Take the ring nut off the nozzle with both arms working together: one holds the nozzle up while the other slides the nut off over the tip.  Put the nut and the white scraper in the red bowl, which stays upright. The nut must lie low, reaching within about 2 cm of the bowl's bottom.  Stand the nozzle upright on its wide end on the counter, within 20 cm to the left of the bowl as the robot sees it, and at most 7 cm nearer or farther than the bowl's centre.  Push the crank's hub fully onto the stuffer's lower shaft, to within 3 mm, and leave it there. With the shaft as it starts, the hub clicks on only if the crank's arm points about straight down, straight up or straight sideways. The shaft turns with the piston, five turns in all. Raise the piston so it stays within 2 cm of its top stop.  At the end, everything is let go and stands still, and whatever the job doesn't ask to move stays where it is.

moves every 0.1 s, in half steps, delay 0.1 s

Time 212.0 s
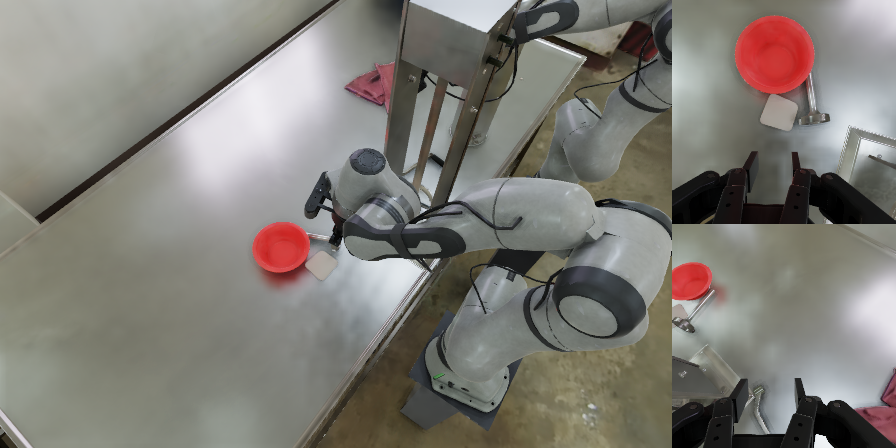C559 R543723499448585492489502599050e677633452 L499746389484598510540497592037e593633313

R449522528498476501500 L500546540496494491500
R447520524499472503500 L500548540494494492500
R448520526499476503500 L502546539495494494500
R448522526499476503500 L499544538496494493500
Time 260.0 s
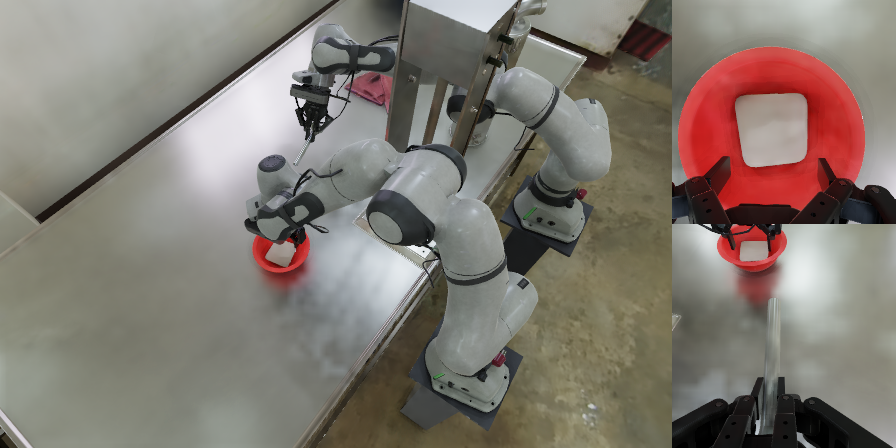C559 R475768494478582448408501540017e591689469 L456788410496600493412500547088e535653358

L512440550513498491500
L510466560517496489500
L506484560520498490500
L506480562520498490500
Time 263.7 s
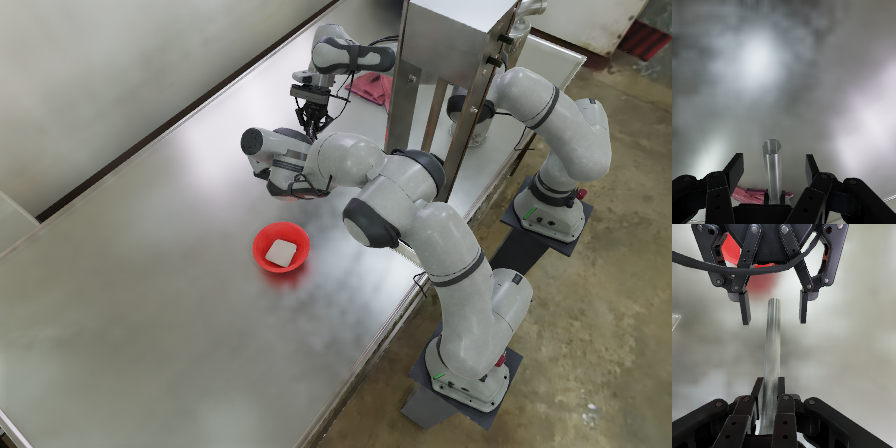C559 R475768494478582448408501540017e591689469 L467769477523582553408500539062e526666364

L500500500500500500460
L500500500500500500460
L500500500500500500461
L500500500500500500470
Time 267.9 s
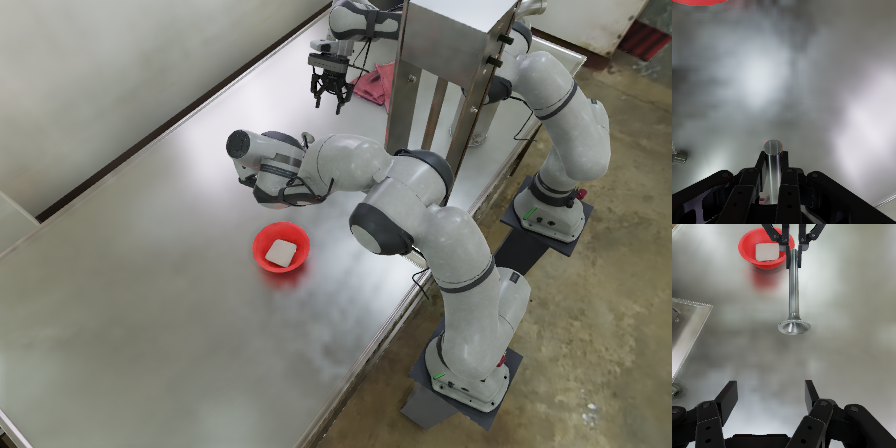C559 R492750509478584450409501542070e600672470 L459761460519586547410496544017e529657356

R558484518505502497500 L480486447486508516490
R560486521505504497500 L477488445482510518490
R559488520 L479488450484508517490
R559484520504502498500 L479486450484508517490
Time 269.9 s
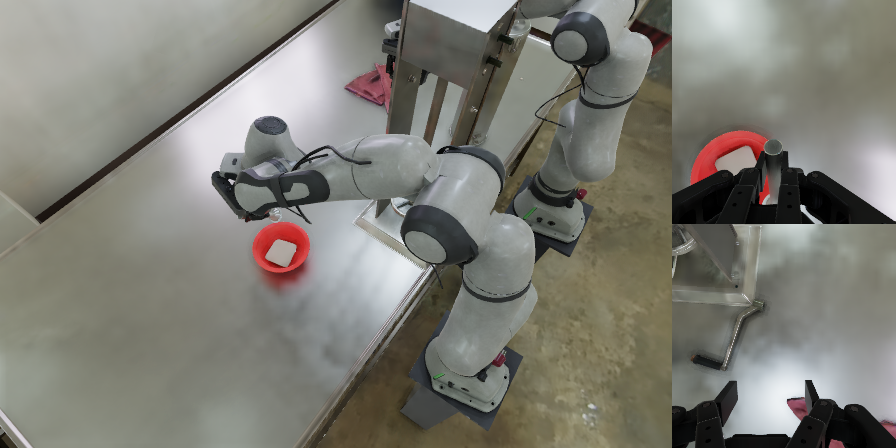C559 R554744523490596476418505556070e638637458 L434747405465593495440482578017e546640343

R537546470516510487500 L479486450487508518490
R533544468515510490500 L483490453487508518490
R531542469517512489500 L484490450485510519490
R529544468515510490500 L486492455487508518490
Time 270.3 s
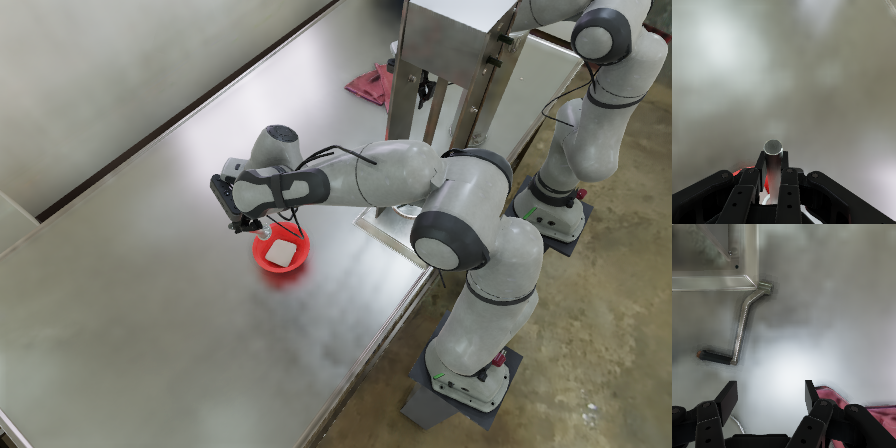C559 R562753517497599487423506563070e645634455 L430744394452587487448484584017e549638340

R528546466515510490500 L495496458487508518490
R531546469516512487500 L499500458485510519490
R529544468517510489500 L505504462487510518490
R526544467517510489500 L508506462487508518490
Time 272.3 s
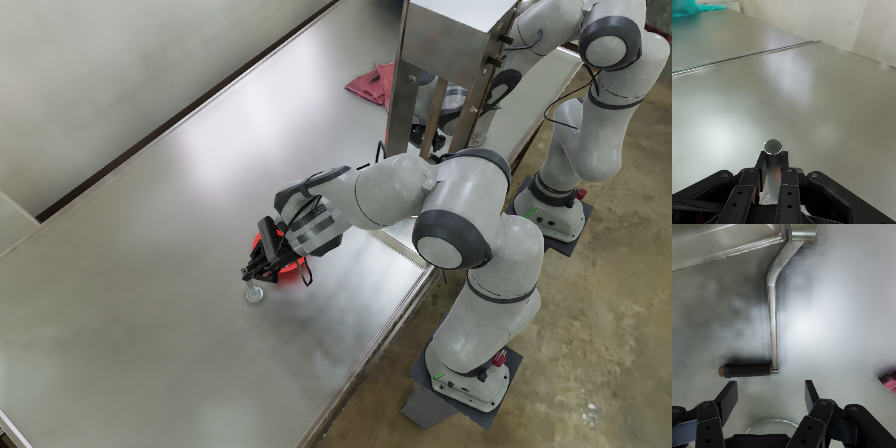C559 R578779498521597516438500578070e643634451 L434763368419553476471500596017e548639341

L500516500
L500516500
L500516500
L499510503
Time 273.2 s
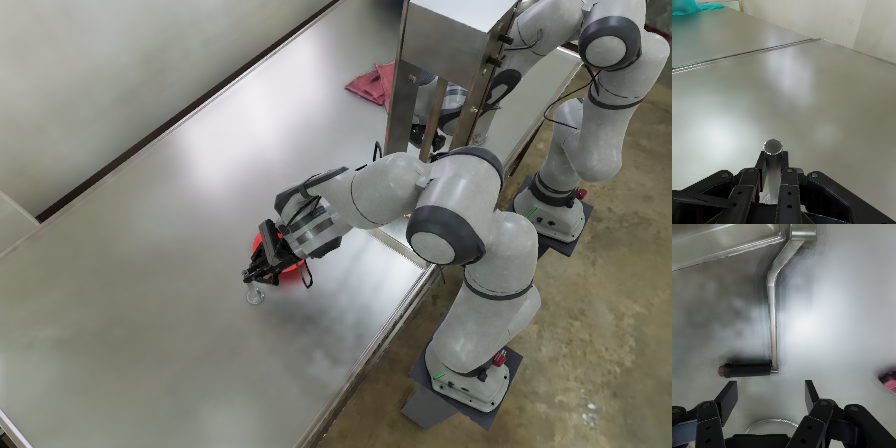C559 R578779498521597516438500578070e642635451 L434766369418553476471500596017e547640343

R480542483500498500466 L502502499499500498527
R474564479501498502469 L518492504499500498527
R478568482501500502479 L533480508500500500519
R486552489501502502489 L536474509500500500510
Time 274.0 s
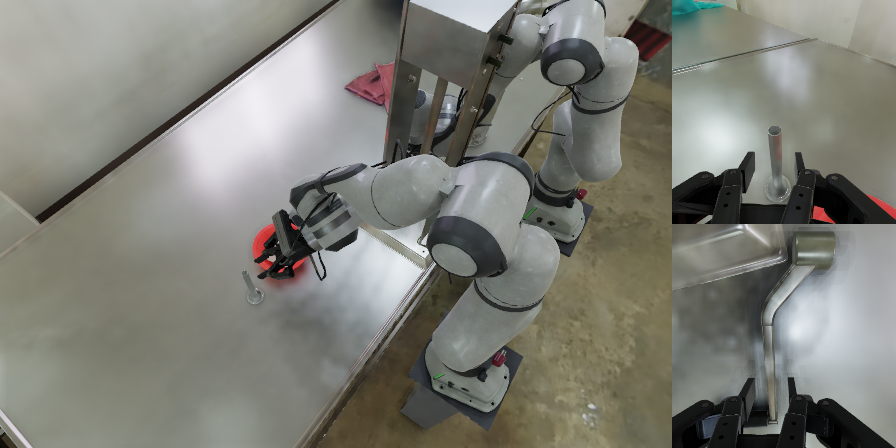C559 R573797494520596517438500578036e625642449 L445758372419554478473499596044e555635335

R496506497 L544452503496510488500
R497496499 L541448502498510487500
L541446497498514487500
L539448498495516487500
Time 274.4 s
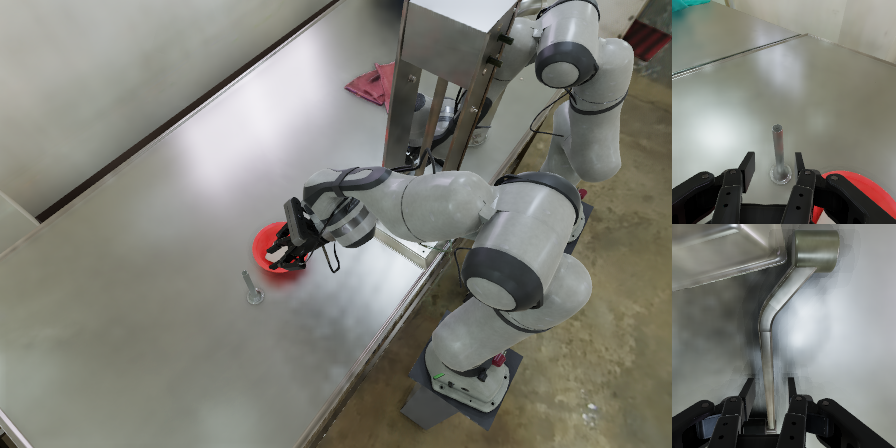C559 R573799494520597517438499578036e623643449 L455747373421559483481503598044e566632320

L535448498497516486500
L537446497496514484500
L539446498496516484500
L537446497497516486500
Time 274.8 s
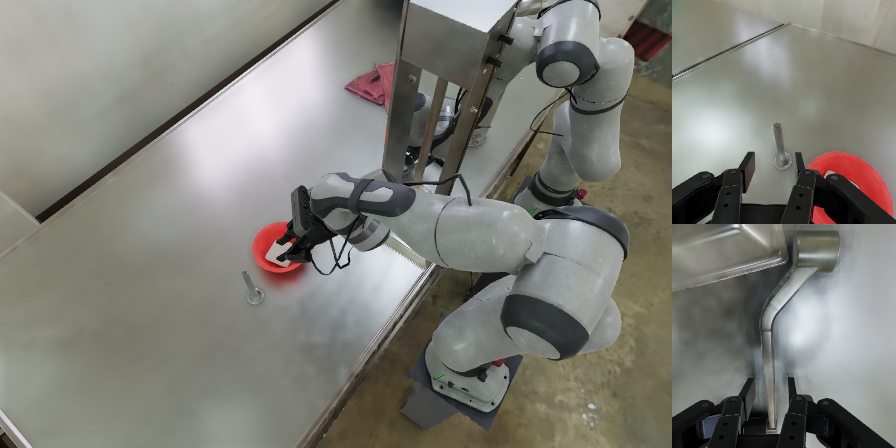C559 R573799493520597516438500578036e623643449 L462736374425566491493506600044e576632305

L538448499497516486500
L539450498496516484500
L538448501496516484500
L539446498496516484500
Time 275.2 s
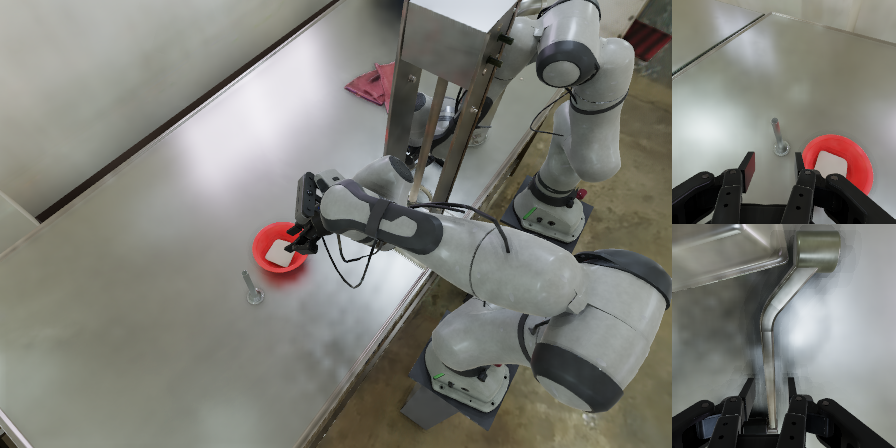C559 R573799493520597516438500578036e623643449 L469723374431573498506508599044e585637290

L540448500495516482500
L537448502496516484500
L536448500496516484500
L538448501496516484500
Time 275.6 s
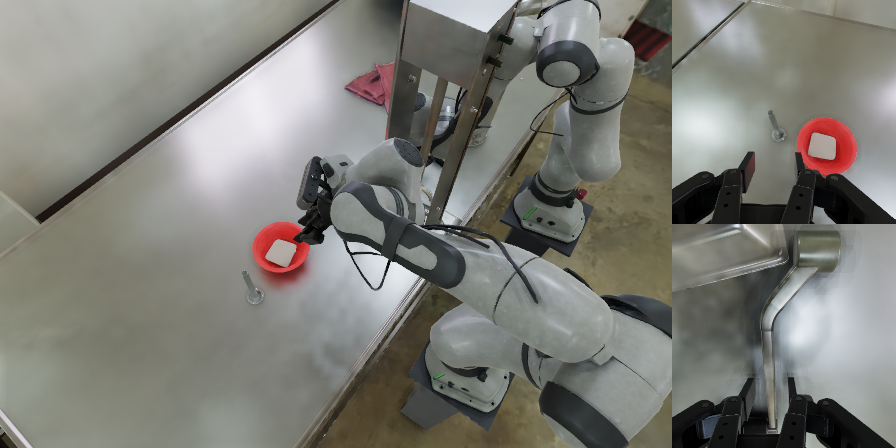C559 R573799493520597516438500578036e623643449 L477711374440580504519509598044e588643277

L539446503496516484500
L538446501496516484500
L538446501496518484500
L537446502497516486500
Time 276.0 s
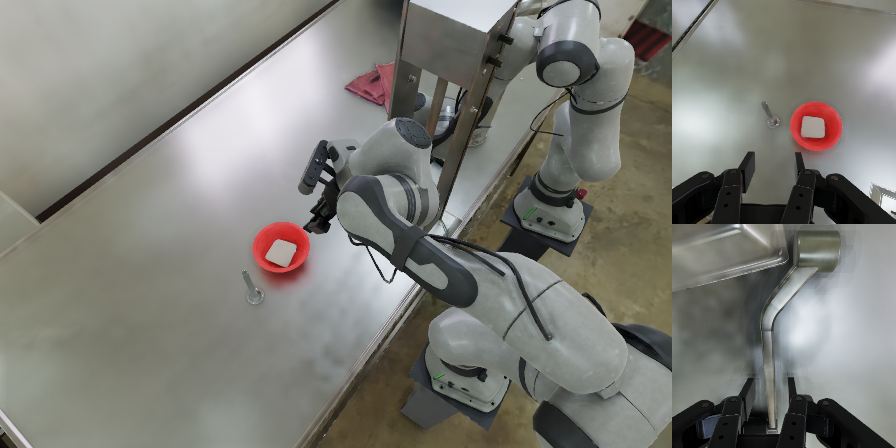C559 R573799493520597516438500578036e623643449 L484700374449586509532509594044e587648270

L538446501497516486500
L539446503496518484500
L538446501498516483500
L538444499496516484500
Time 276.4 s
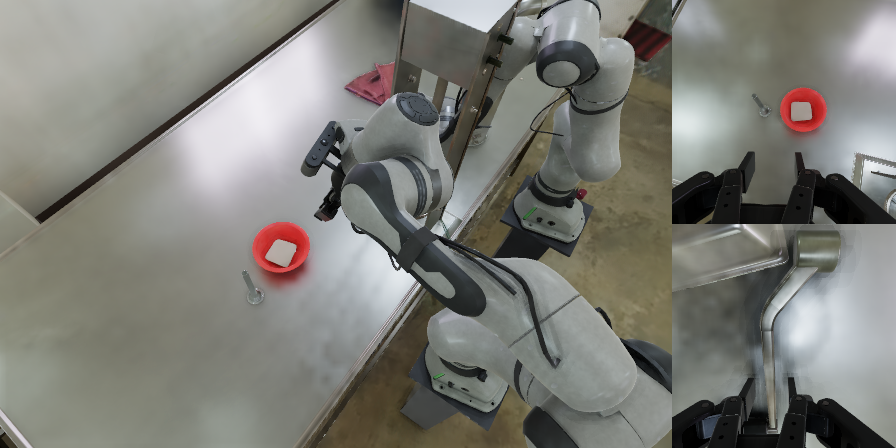C559 R573799493520597516438500578036e623643449 L492688374459590513544506590044e585649268

L538446501496518484500
L535448503497516486500
L521470503497508490500
L517480503496506493500
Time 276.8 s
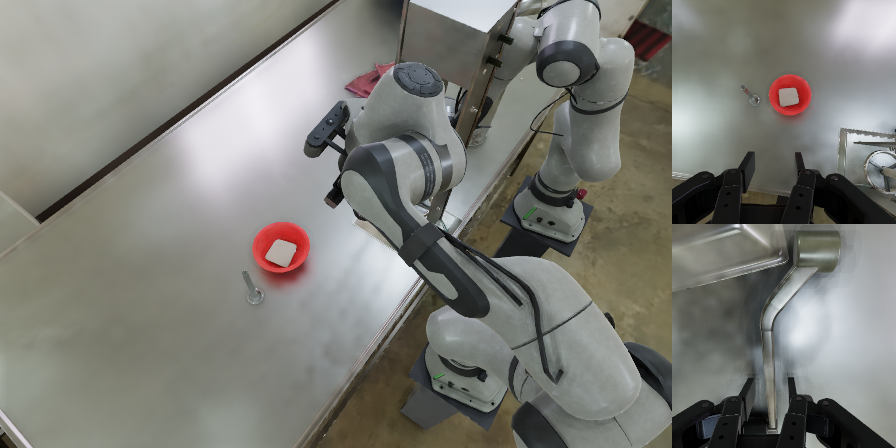C559 R573799493520597516438500578036e623643449 L499677374470594516554503584044e581649268

L518478504498508492500
L519472502498508492500
L513480500498508492500
L513488503497506495500
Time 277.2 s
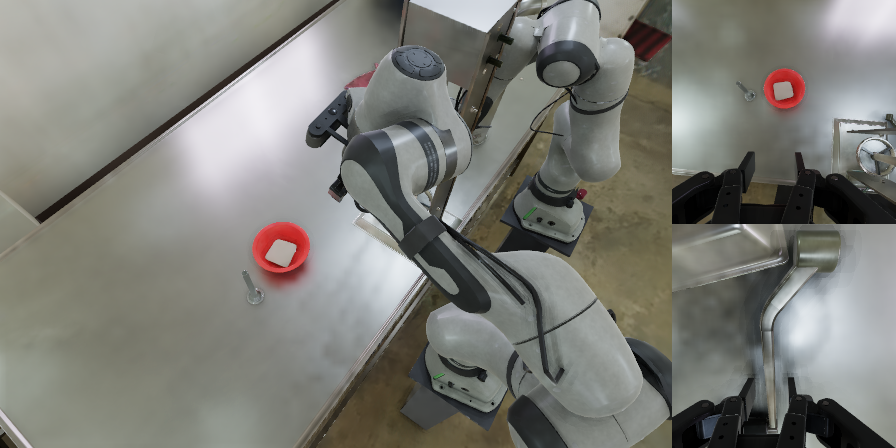C559 R573799493520597516438500578036e623643449 L502672374475595516558502581044e580648269

L508488503498504496500
L510488502498504496500
L510488502500504496500
L510488502499504494500
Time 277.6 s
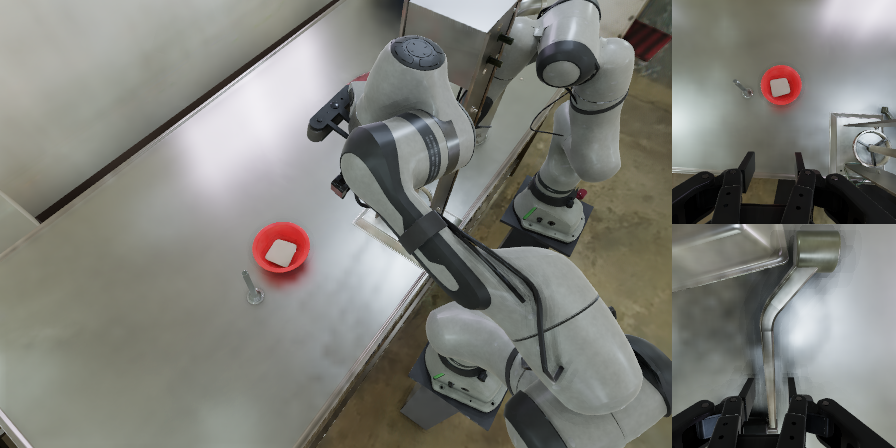C559 R573799493520597516438500578036e623643449 L504669374477596516560501580044e579647270

L508490503498504496500
L504496503
hold
hold
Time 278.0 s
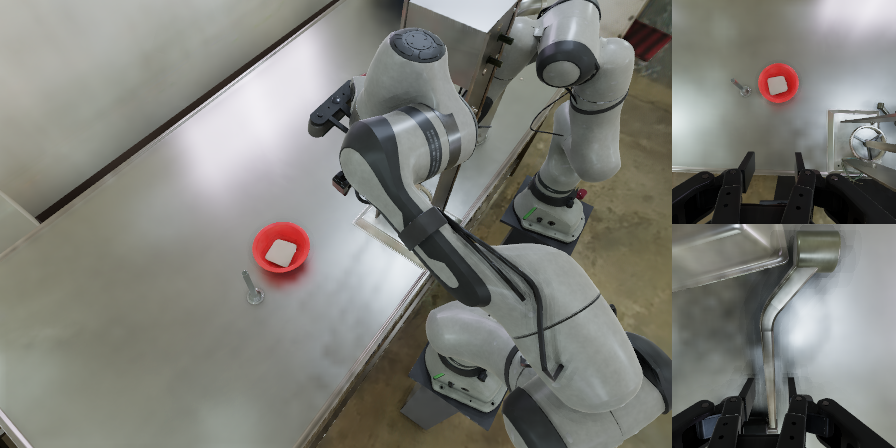C559 R573799493520597516438500578036e623643449 L505667374479596516562500579044e579646271

hold
R500500500500500500463 L523492502505500506460
R500500500500500500463 L545482504511500512460
R500500500500500500467 L564474503514498520460
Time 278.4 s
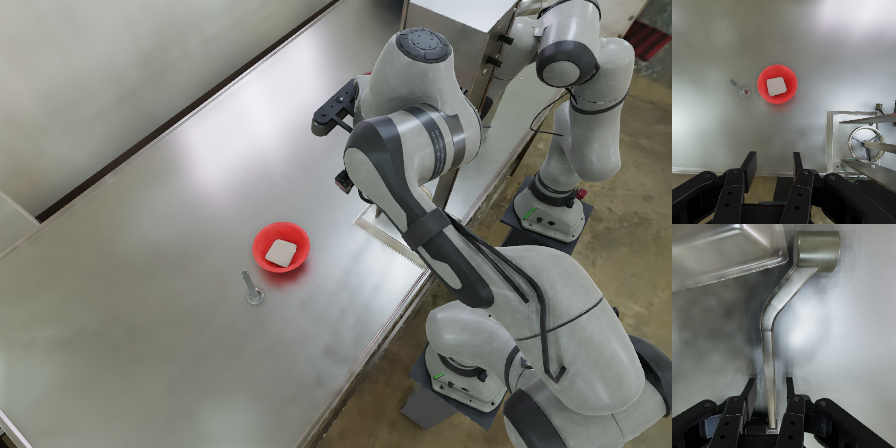C559 R573799493520597516438500578028e623643449 L508666375477595518562500578036e580648269

R500500500500500500477 L561476501515496521468
R500500500500500500486 L549480504512498519477
R500500500499500498490 L551480503512498519486
R500500500499500498490 L555476506514498520495
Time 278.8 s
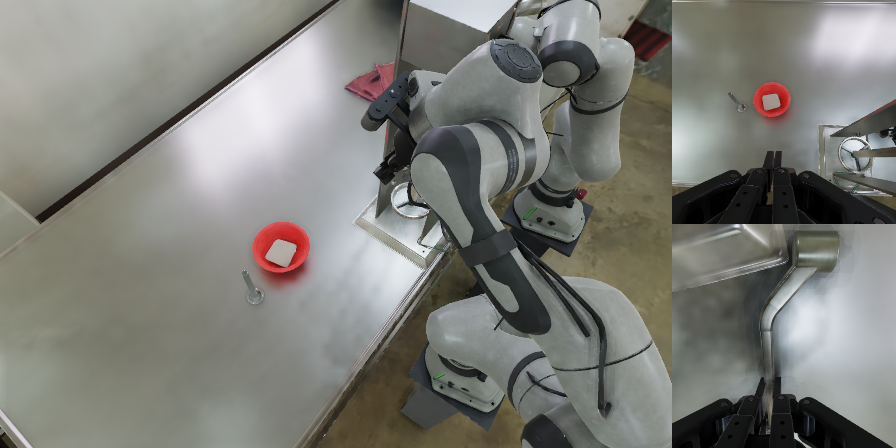C559 R573798493520597516438500578010e623643449 L520660375463589527561501579002e587656261

R500500500500500500490 L554478504513498518500
R501494515 L552480501513496518500
R501488529 L555474506514498520500
R504486534 L556478505512498519500
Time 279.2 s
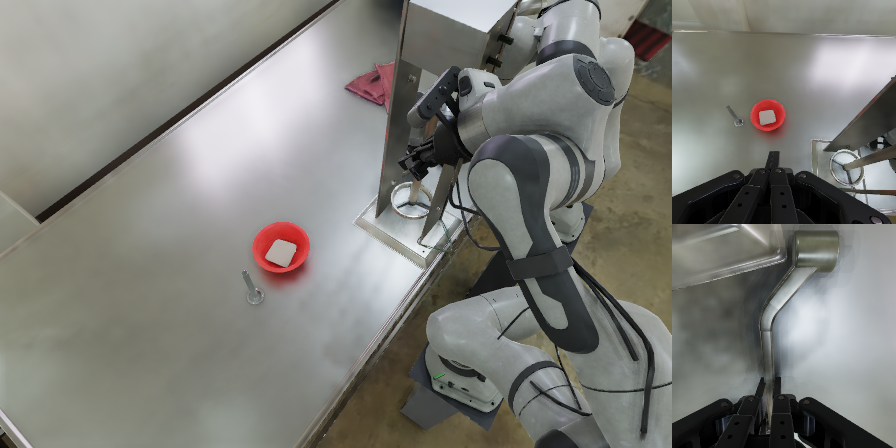C559 R573798495520597516438500578010e623643450 L532654376451579536560501580000e593664255

R504490543 L552478501513496518500
R506494551 L553474507516498519500
R506496555 L554478504513498518500
R505480545 L554480500512496519500
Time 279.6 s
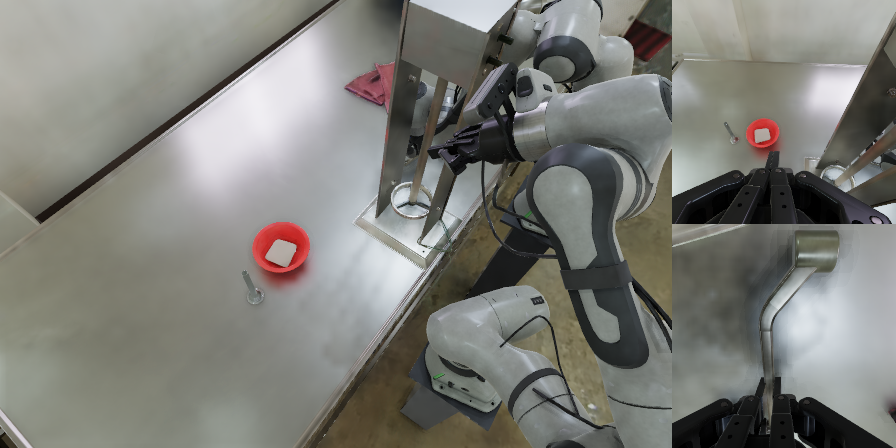C559 R575796504520597516438499578010e624642452 L544648377440567543558501581000e598671252

R501464533 L555474506513498518500
R501456529 L552476505513498518500
R504444521 L551478503513498518500
R503436510 L554478509513498518500
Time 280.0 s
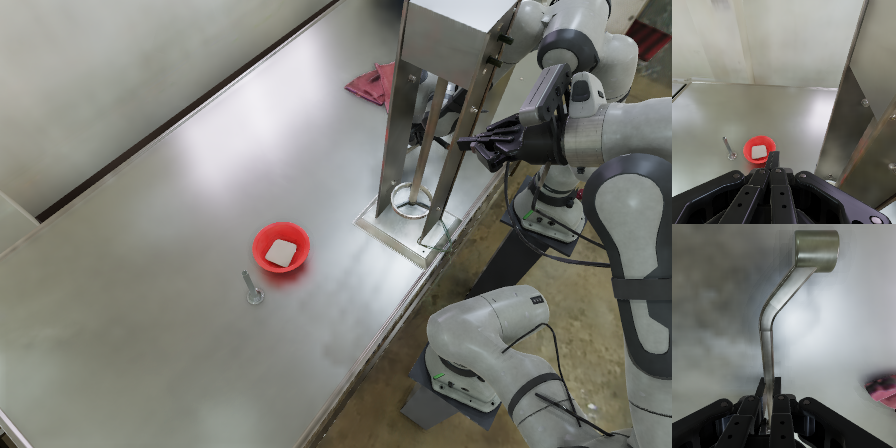C559 R575790512520597516438499578010e628640454 L556643378431554548557501582000e603678250

R500430504 L555478511513498518500
R504430504498500501490 L550478515513498518500
R505432502496498502490 L551478521514500520500
R506434499495498503490 L551482521512500519500
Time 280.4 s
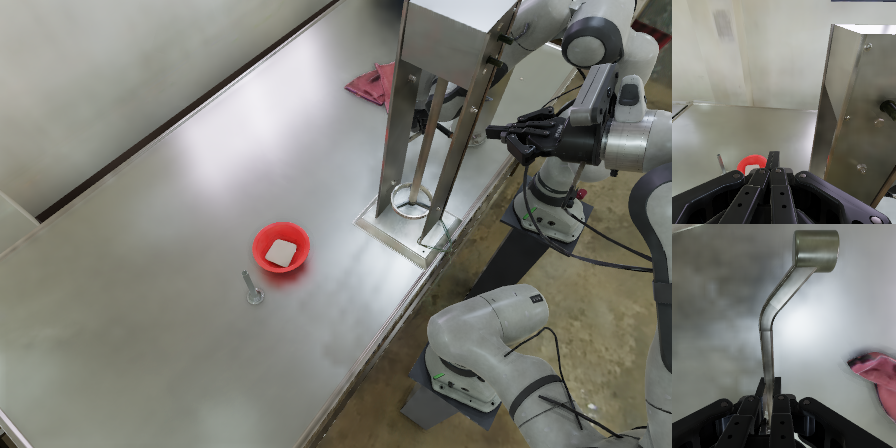C559 R575776513519597515437500578010e639636454 L567638381424539552557500582000e608682250

R508432498494500505490 L549484527513502518500e511504504
R507432496494498505490 L547482535513502518500e507498505
R507434492492498506490 L546488537512504514500
R508434489492500506490 L545490540512504514500
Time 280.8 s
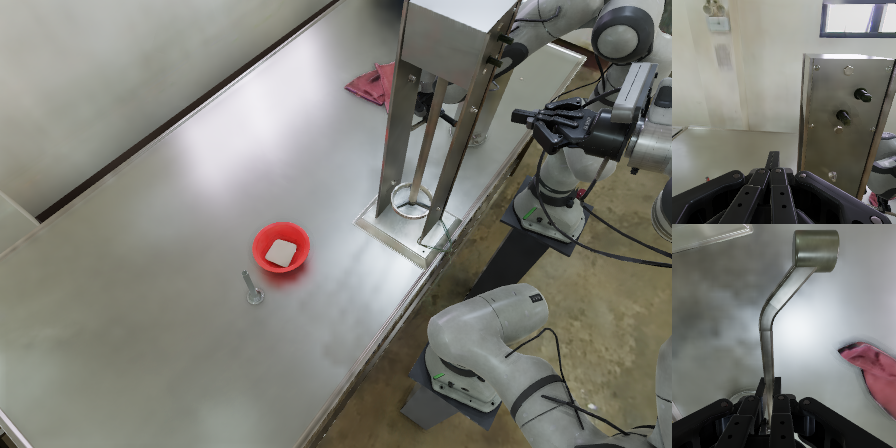C559 R576762512515598512437500577010e653633453 L578634387421524556558500582000e612684251

R508434494490498507490 L545486545513504516500
R506434495492498506490 L540490545510502515500
R505432493492500506490 L539490547510504515500
R506432490492498506490 L544486547512506514500
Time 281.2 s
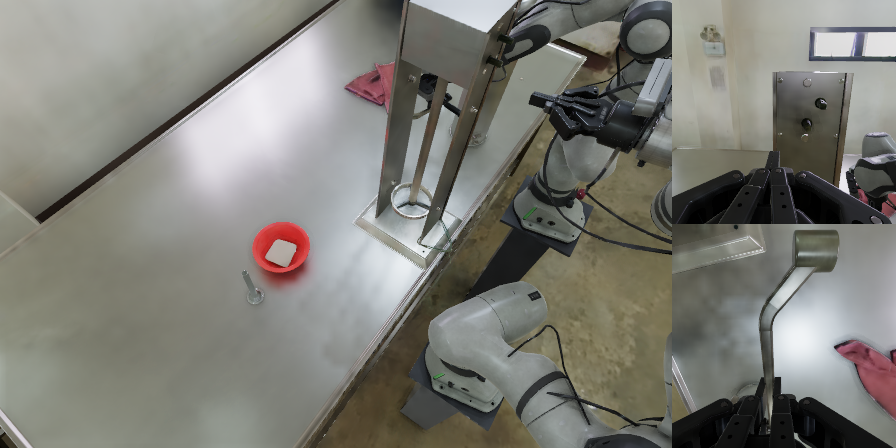C559 R578748511509599506436501577010e665632452 L587632396421510560560500580000e617684254

R506434490490498507490 L544490543512504514500
R507432492491500509490 L521496523506500508500
R507434492491498509490 L504496507
R506436490492498506490 L498498496e483488493
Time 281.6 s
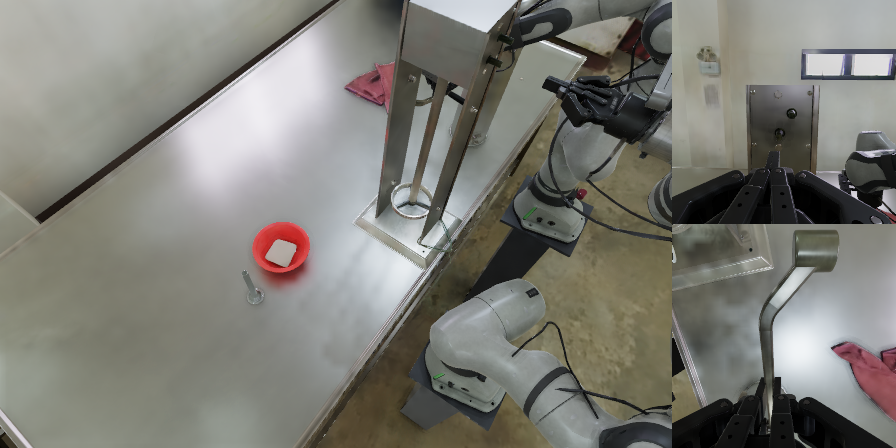C559 R579734509503600501436501576010e675632451 L594631403421500561561500579000e622684258

R507434492492498506490 Le480486492
R504430494492498506490
R504432491490498507490
R507432492490498507490
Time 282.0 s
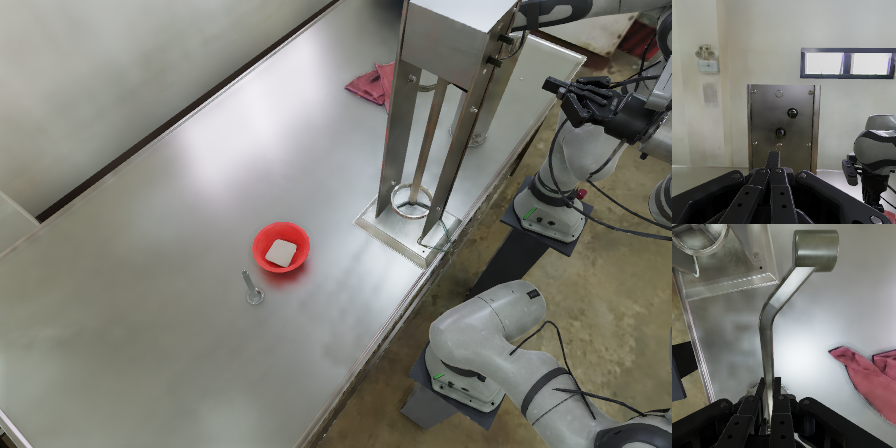C559 R580720508498600495435502576010e682633450 L594631402422500562562500578000e620683257

R507434492491500509490
R506434490493500508490
R506432490492498506490
R504432491490498507490
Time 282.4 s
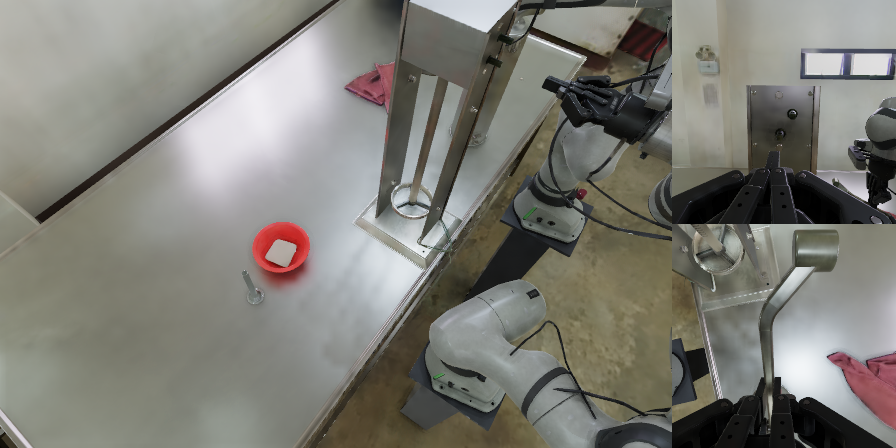C559 R581707506492599490434502575010e688635450 L594630402422500562562500578000e620683257

R503432492490498507490
R507432492490498507490
R506432490492498506490 Le490490498
R504432491493498508490 Le490490498
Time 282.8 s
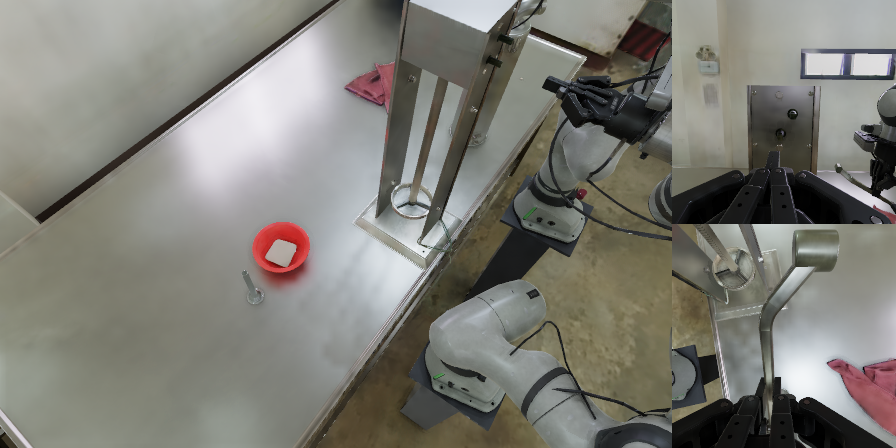C559 R583693505487598484434503575010e690635450 L594630402422500562562500578000e620683257

R505432488491498509490
R506432490490498507490
R505434493492498506490
R503432492492498506490
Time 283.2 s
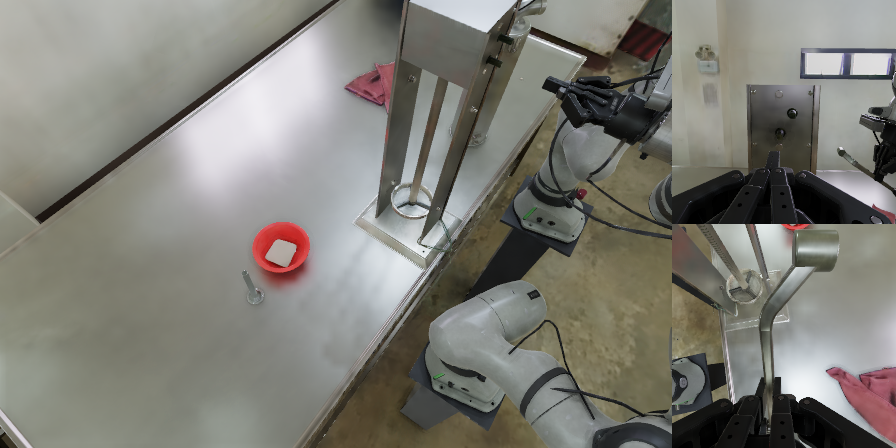C559 R584679503481596479433503574010e691636450 L594631402422500562562500578000e619682257

R503430492490498507490
R504432494490498507490
R504432494491498509490
R503432492491496509490
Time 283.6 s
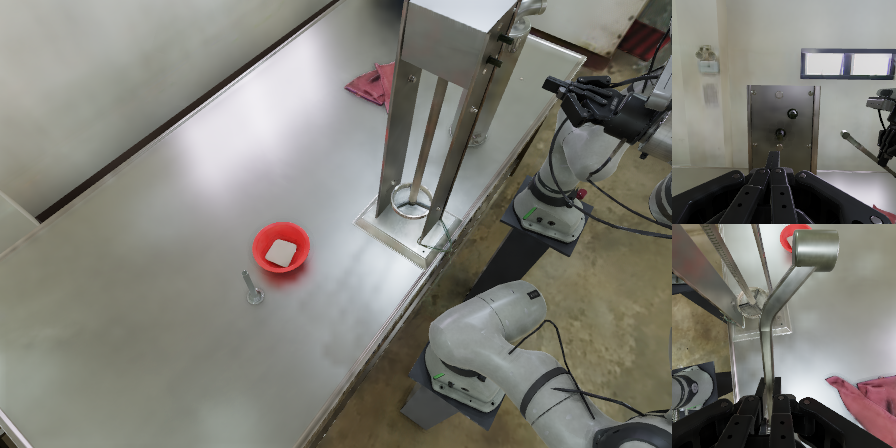C559 R585665502476593473432504573010e690636452 L594630402422500562562500578000e619682257

R504432491492498506490
R504432491492498506490
R502430490490498507490
R504432491490498507490
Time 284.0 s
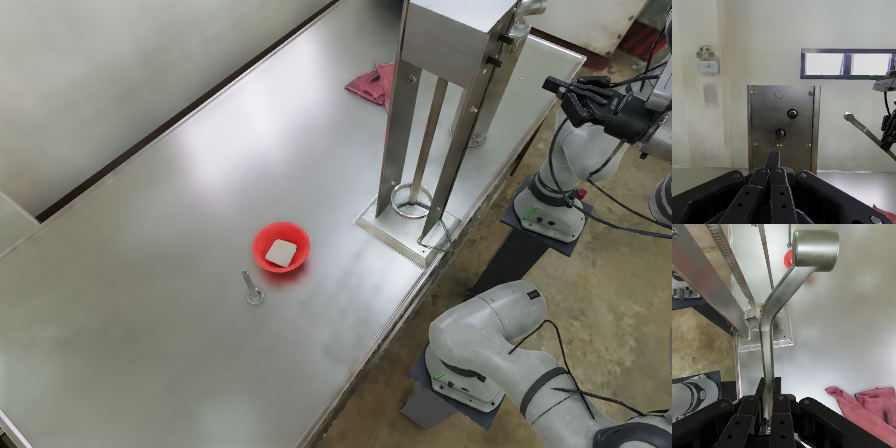C559 R586651500471590468431504572010e688635453 L594630402422500562562500578000e619682257

R508436480489498510490
R507438470488498513490
R511442468488498511490
R515460454486498512490
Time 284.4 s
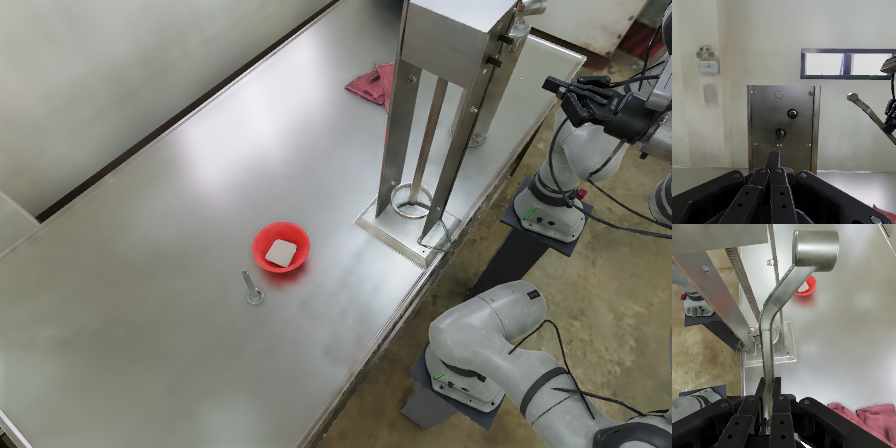C559 R588638496465585461430503571010e688635454 L594630402422500562562500578000e619682257

R513476437483498515490
R514486435486498516490
R516502438487498513490
R511516436488498511490
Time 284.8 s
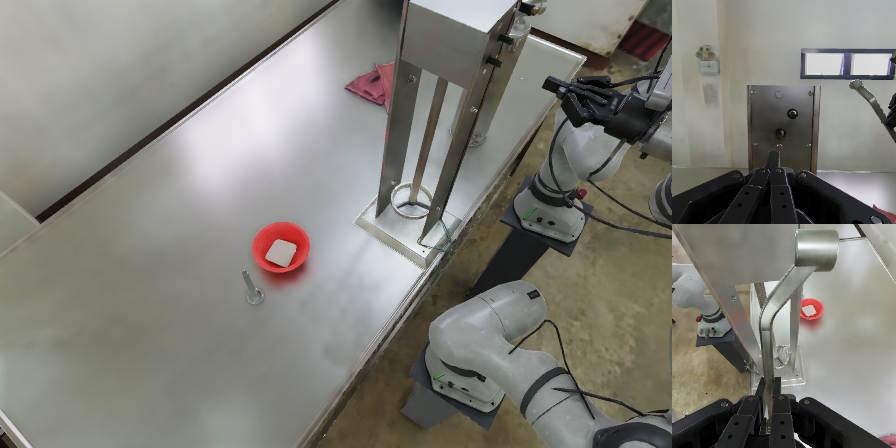C559 R592634485458577452428504569010e698639453 L594630402422500562562500578000e619682257

R507522438488500513490
R511520438488500513490
R514522435488500513490
R508524440489500510490
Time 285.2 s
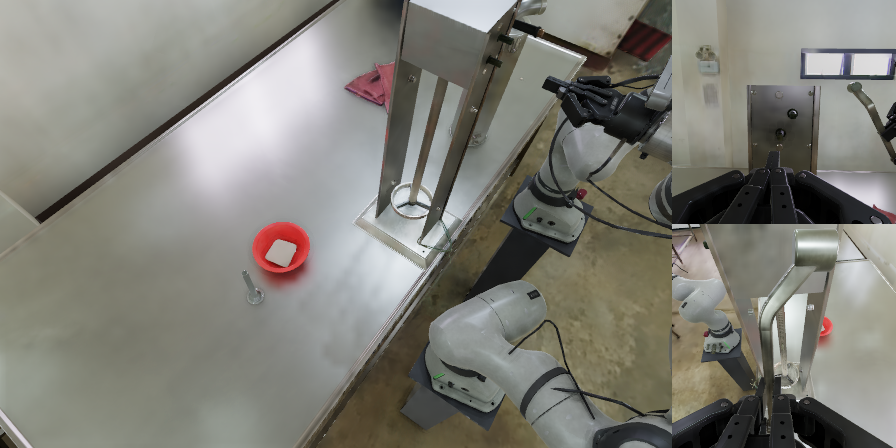C559 R595638472453569445427504568010e710645448 L594630402422500562562500578000e619682257

R508524440490500512490
R513522437488498513490
R512522440488498513490
R512522440488500511490
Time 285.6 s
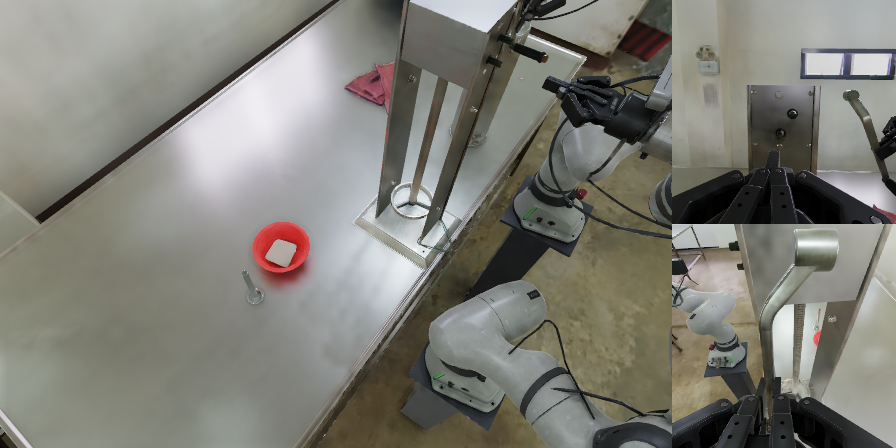C559 R597644459449561440426503567010e721654443 L594630402422500562562500578000e619682257

R509522437488500511490
R510522439490500512490
R512520440490500512490 Le493492499
R513520437488498513490 Le493492499
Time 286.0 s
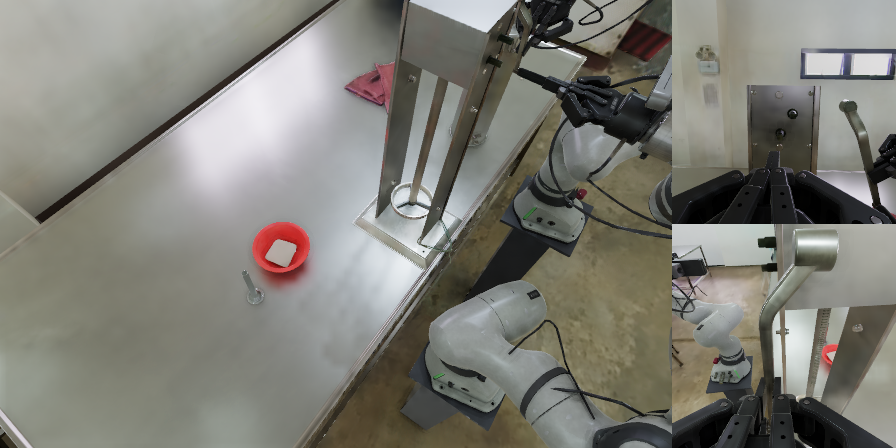C559 R600649446445553436425502566010e730664437 L594630402422500562562500578000e619682257

R512522440488498511490
R511522441488500513490
R514518439488500513490
R512520440490500512490
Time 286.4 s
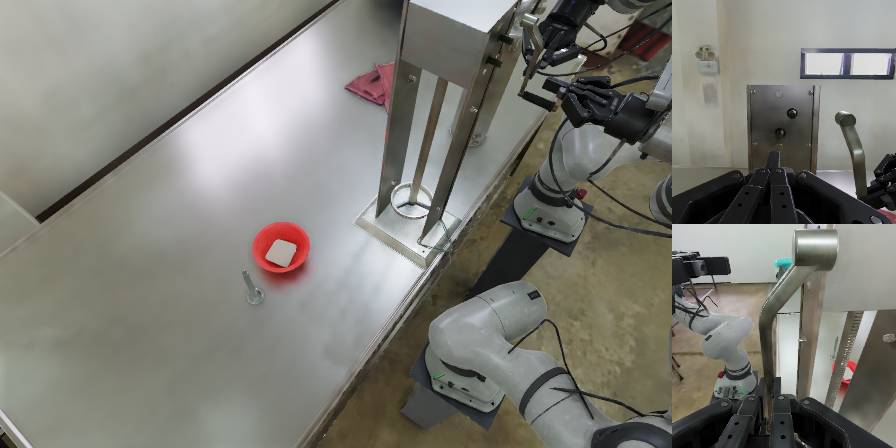C559 R603654434442543431424501565010e737677432 L594631402422500562562500578000e618681256

R510520439488500511490
R506518436488498511490
R507518438489498510490e507562452
R489512443491500509490e497536450
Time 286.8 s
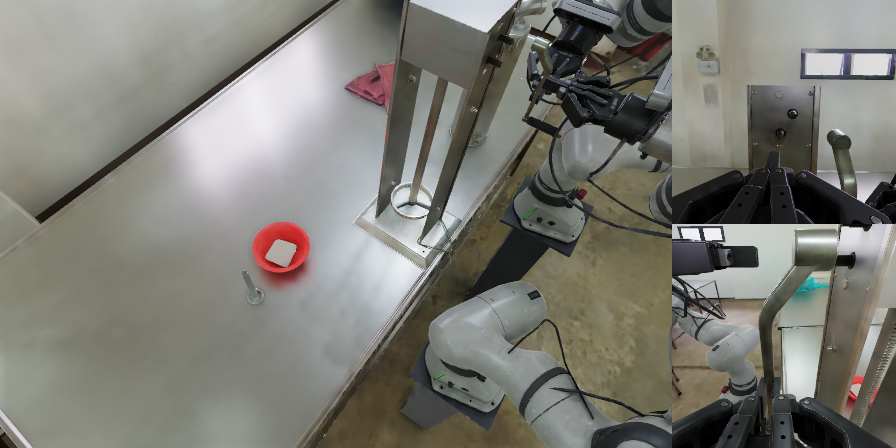C559 R605660421440534427423501564010e741690426 L594630402422500562562500578000e618681256

R473506446495502507490
R467504447496500504490
R483494466496498504490
R484490477e494488492
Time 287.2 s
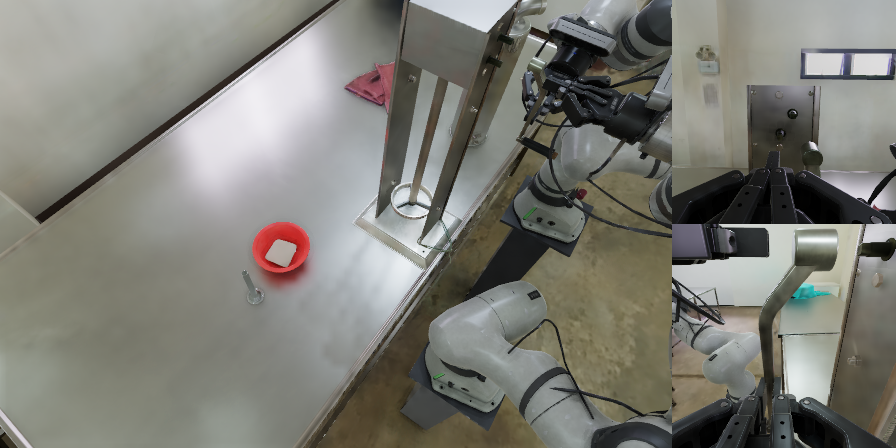C559 R600663411439530427423500564010e740694418 L594630402422500562562500578000e618681256

R480492479e488480481
R474496479
R479492486
R488488486
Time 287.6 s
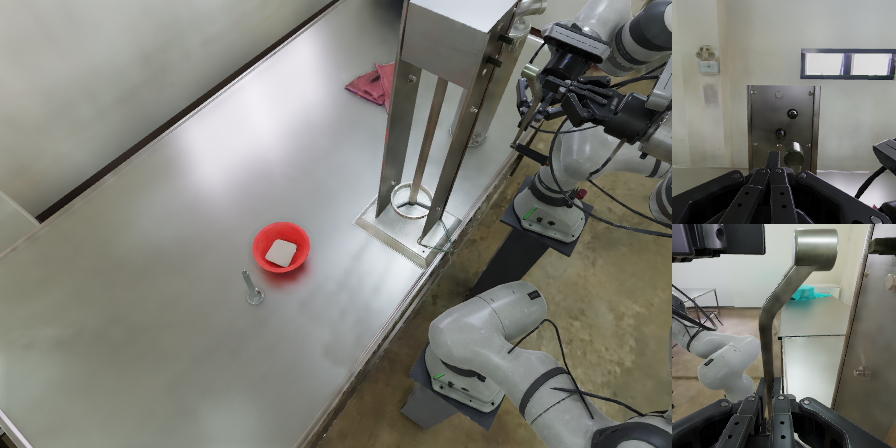C559 R596663407439530427423500564010e739692417 L594630402422500562562500578000e618681256

R488490486
R487492488
R487492488e492484488
R489490488e492486488
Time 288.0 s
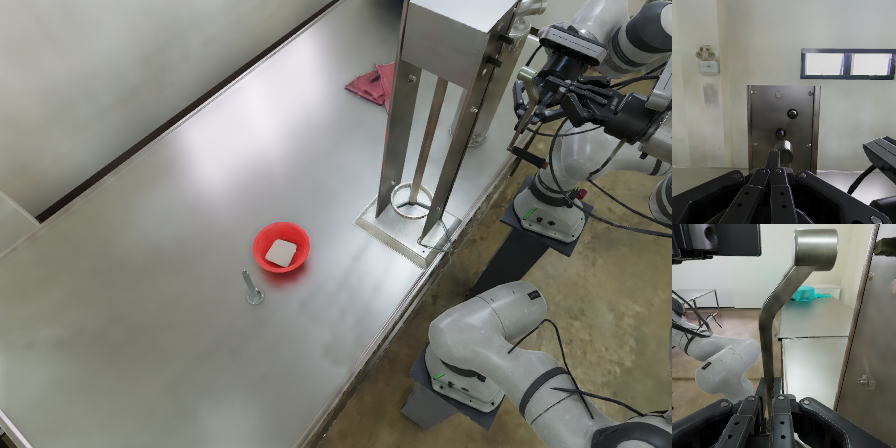C559 R594663404439529427423500564010e739689417 L594630402422500562562500578000e618681256

R491492491
R496492496
R501490497
R501490497
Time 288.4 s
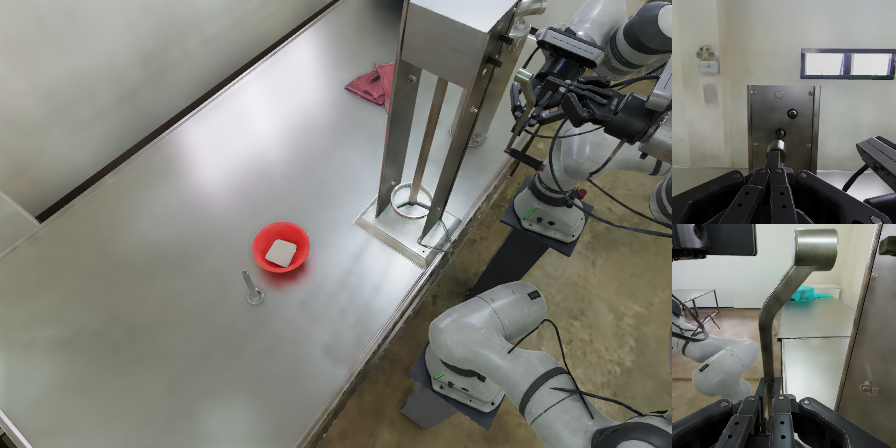C559 R592663403438529427423499564010e738688415 L594630402422500562562500578000e618681256

R501490497
R501492497
R501494497
R500496500
hold
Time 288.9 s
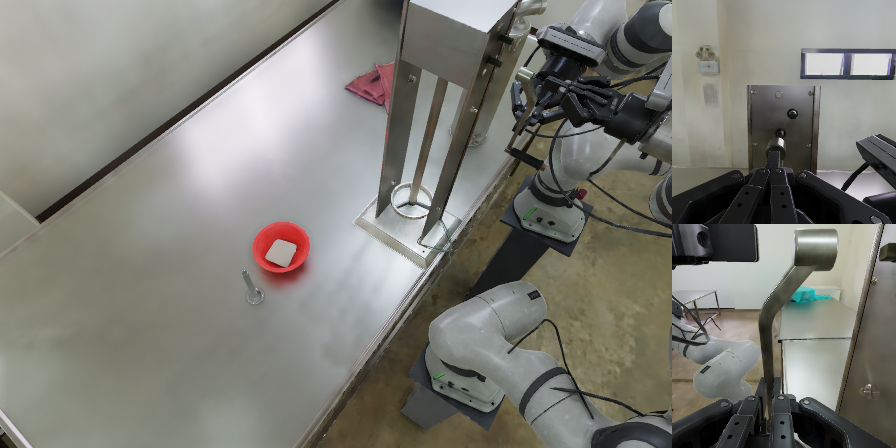C559 R592662403439529426423500564010e738688416 L594630402422500562562500578000e618681256

hold
hold
hold
R496502504 L493500508
R490504512 L485500514
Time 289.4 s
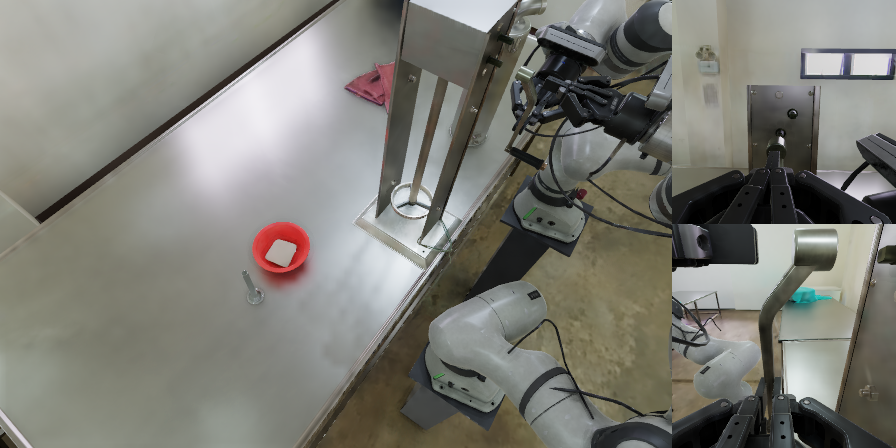C559 R592661403439528426423500564010e737687416 L594630402422500562562500578000e618680257

R481504521 L472498525
R477502525 L469498531
R480500519 L473498527
R486500512 L479498520
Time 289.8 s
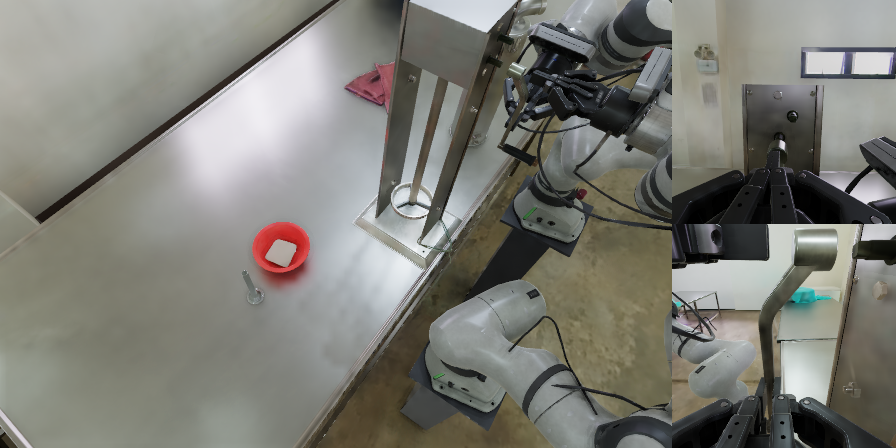C559 R589662407439528426423500564010e736682417 L588631407422500562562500578000e619678259

R489500510 L482498513
R489500510 L481500516
R489500510 L481500516
R492500506e490486489 L485498514
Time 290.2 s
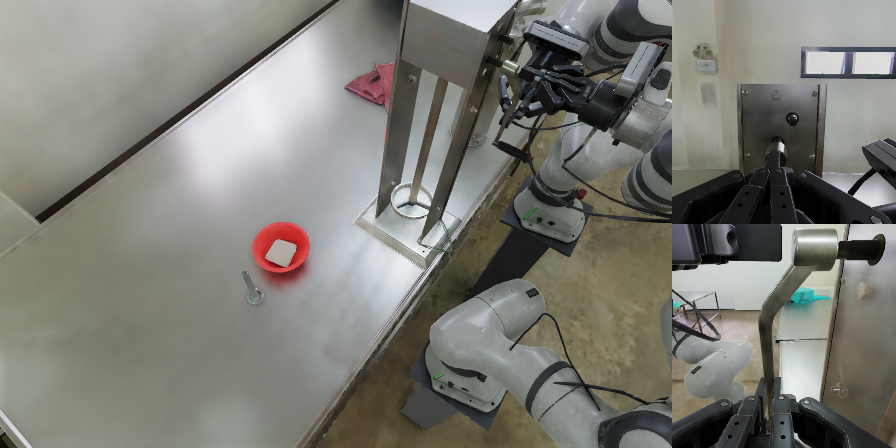C559 R586662408439528426423500564010e734678418 L584631410422500562562500578000e620676261

R496502504e492494488 L492498506
R494502505 L494498505
R494502505 L490498507
R494502505 L488500511
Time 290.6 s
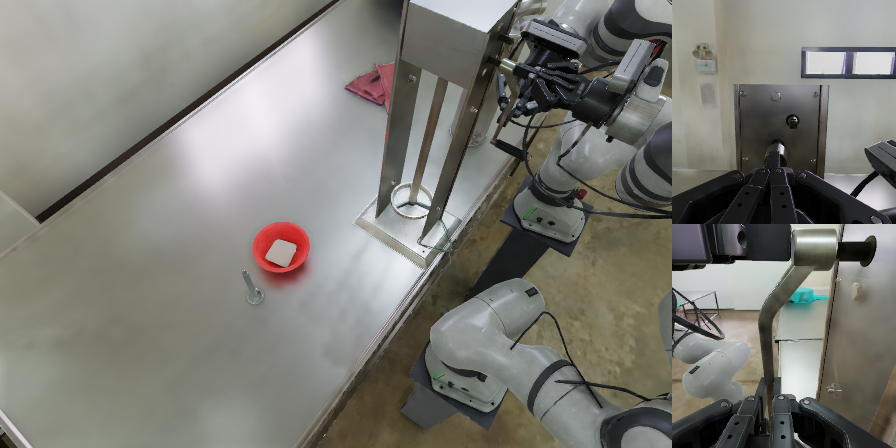C559 R585662409439528426423500564010e733676417 L583630412422500562562500578000e621675262

R494502505 L488500511
R496504506 L488500511
R499504503 L488500511
R501504502 L493500508
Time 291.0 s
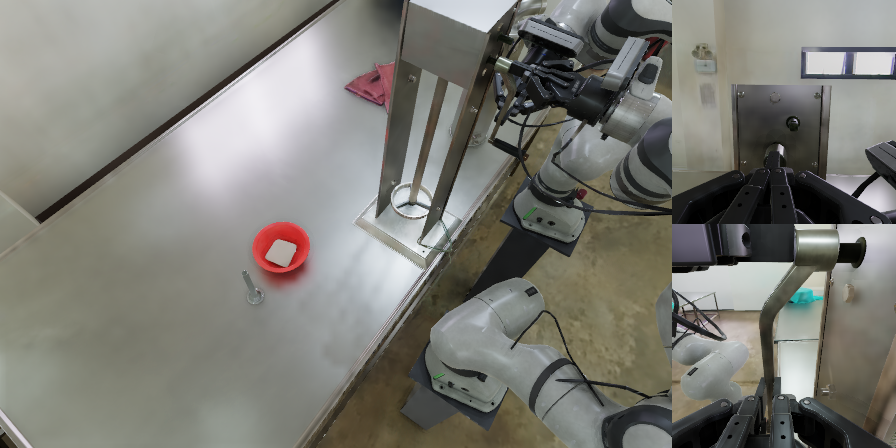C559 R584662410439528426423500564010e732675417 L581630413422500562562500578000e621675262

R501504502 L494500505
R503504501 L494500505
R503504501 L494500505
R503504501 L494500505
R503504501 L494500505
R503504501 L494500505
R503504501 L494500505
R503504501 L494500505
R503504501 L494500505
R503504501 L494500505
R503504501 L494500505
R503504501 L494500505
R503504501500500500520 L493500508
R503504501500500500520 L493500508
